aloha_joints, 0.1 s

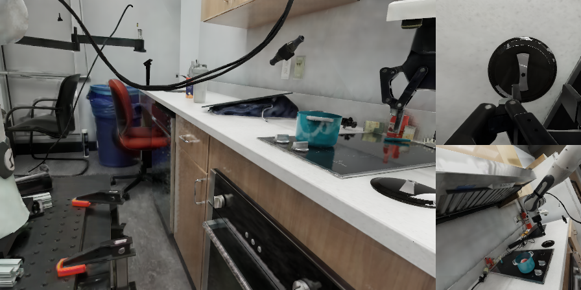R joints -27 32 10 -84 -6 114 -40, 656 -233 103, -3 0 -100, -41 91 1, 48. Camera 204 -479 170, 39 88 -27, 92 -38 6
[-0.469, 0.553, 0.169, -1.474, -0.109, 1.996, -0.695, 0.55]

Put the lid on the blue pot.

[-0.475, 0.581, 0.169, -1.478, -0.108, 2.054, -0.709, 0.54]
